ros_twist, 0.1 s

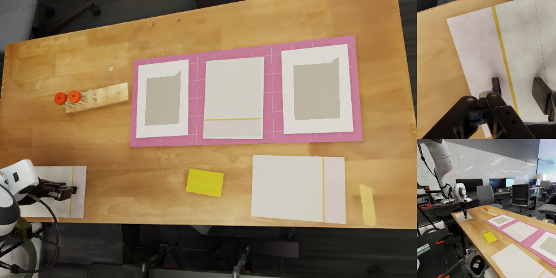R 394 416 15, 1 -3 -100, 22 97 -3, 37. Camera 425 -196 706, 15 26 -95, 2 -96 -26

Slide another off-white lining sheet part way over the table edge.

twist: {linear: {x: -0.037, y: -0.037, z: -0.001}, angular: {x: 0.00, y: 0.00, z: 0.00}}
gripper: {position: 0.036}
